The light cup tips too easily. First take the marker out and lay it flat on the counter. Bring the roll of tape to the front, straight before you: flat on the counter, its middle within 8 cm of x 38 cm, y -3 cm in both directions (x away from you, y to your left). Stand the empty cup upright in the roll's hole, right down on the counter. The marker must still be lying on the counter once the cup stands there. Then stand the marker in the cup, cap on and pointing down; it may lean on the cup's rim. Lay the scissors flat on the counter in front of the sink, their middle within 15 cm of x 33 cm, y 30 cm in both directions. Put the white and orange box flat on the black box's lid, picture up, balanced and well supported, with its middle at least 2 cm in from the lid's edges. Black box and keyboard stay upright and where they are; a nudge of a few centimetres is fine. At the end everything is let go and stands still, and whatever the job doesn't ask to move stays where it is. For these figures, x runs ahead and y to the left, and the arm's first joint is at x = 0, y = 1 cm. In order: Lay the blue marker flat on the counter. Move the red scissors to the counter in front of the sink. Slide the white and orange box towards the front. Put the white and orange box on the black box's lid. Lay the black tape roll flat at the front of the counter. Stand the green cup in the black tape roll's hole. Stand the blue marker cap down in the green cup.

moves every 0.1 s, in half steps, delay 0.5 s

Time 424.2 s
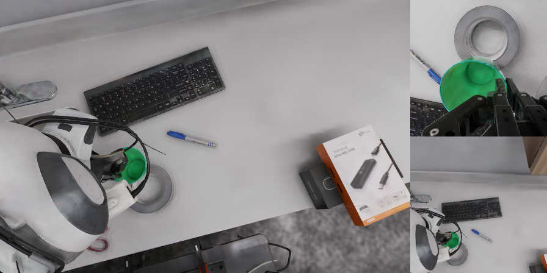C575 R455653268515599507414516452004e510547168

R507516489
R506512492503502500496
R506508492
R504508492
R504510492
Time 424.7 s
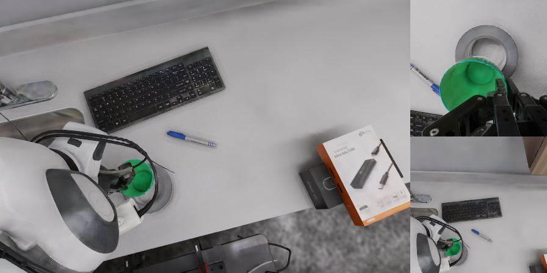C575 R458654261515599506412516456004e515549165

R503506495
hold
hold
hold
hold
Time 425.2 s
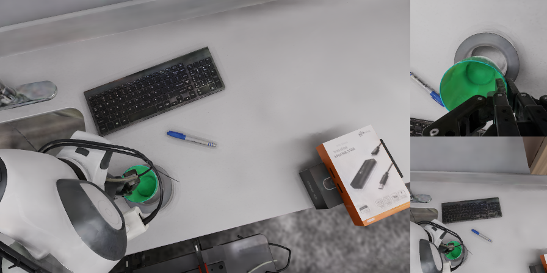C575 R460657259515599506411516457004e516550163

hold
hold
R497518500
R496534501
R497550503
R498546504
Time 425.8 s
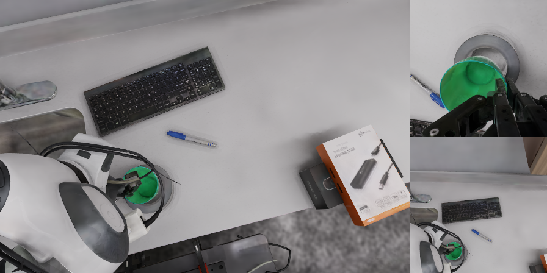C575 R460657259515599507411516457004e515549163

R498528504
R498522501
R500520503
R498524501
R497520503
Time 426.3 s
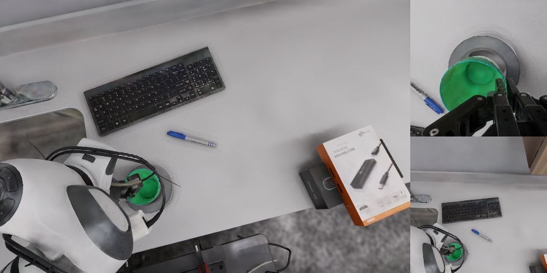C575 R460665259515599507411517457004e513548165

R498514501
R501514502
R501514502
R500516503
R500512503
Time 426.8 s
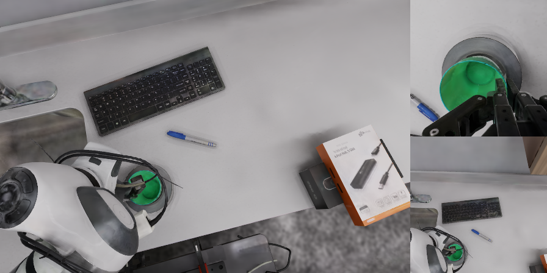C575 R459670259515599507411516457004e510547168

R498506501
hold
hold
hold
hold
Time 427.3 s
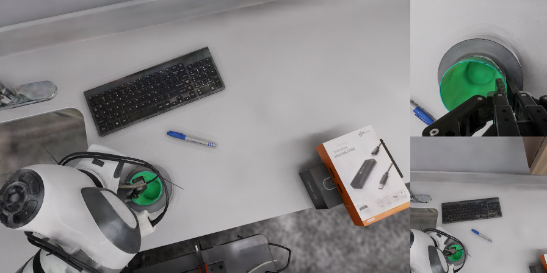C575 R460674259515599507411516457004e508547170

R500500503500502500521
R501500502500502500521
R501498502500500500519
R500498500500500500509
R496472498
R492444496
R505434503500492503500
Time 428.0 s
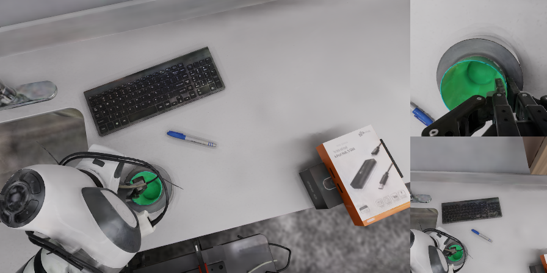C575 R459674259515599507411516458015e508547170

R524448514499484506500
R544482529499480508500
R553500534502476509500
R555512536502474509504
R553510537502474512500
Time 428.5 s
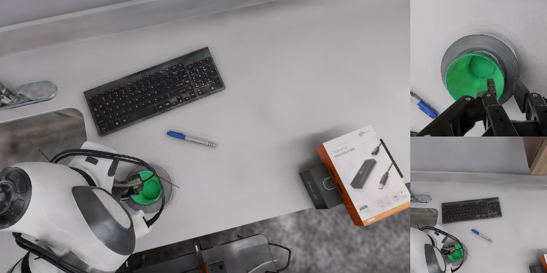C575 R459665259514599508412516455024e512548167

R553508537502474512505
R554506538502474512500
R552508535500474510500
R550508536500474510500e511506514
R550506539502474512500e511506517
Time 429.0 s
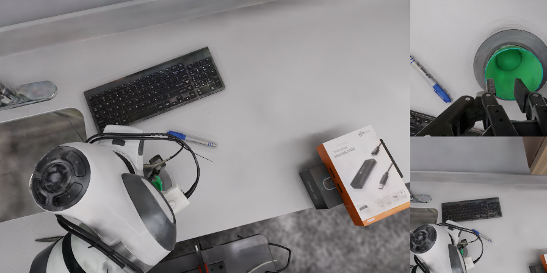C575 R472664268504599510423510437028e520551164

R552508538502474512500
R552508538500474510505
R552508538500472510505
R552506538500472510505
R552506538502474512500
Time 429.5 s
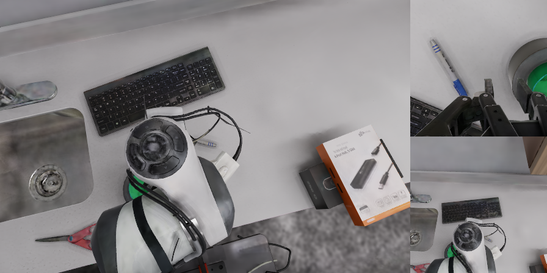C575 R486666277493599511440505420030e526555167

R529502523501486507500
R524506519499488506500e512512518
R524508519499484506500e509510521
R533510525501486507500
R520504515499492506500
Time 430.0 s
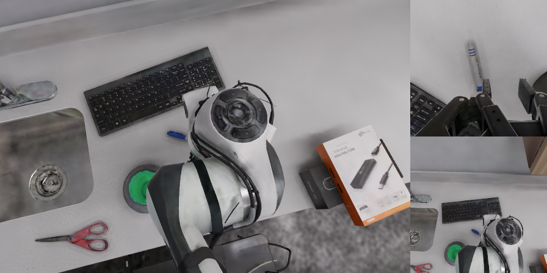C575 R500668287482598509461502408036e532559172

R502512506500496503500
R499518506
R501520507501496502500
R503514507
R501512507
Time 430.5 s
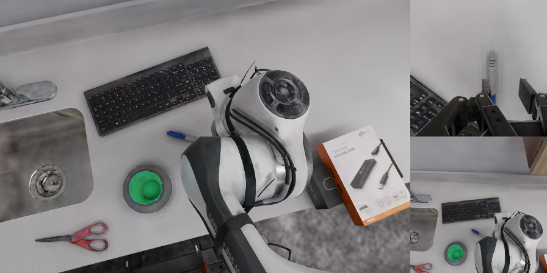C575 R506670291476597507471500404036e537563177

R501512507
R499514506501498502500
R501510504
R501504504
hold
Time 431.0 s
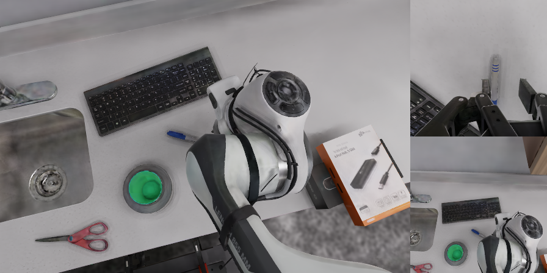C575 R506674292475597506474499403036e539565180

hold
hold
hold
R496518501
R491538502
